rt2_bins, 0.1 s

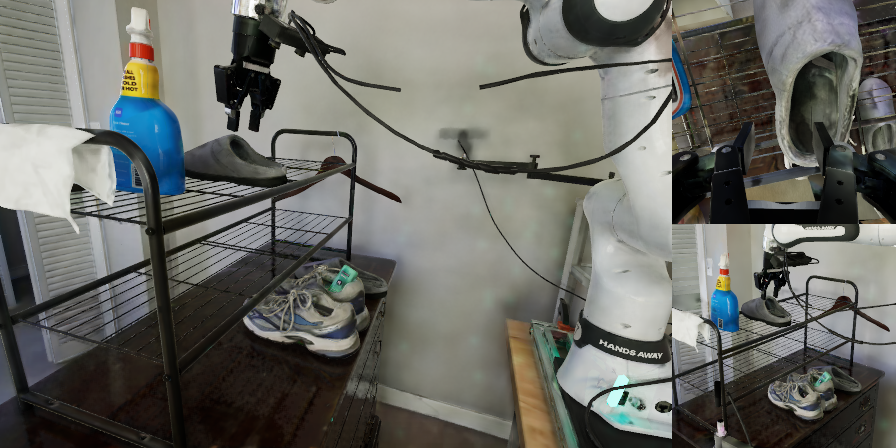R 679 135 425, 21 -3 -98, -15 -99 0, 50. Camera 276 681 434, 35 -90 -28, -93 -37 5

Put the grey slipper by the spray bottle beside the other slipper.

0 128 128 128 128 128 128 112
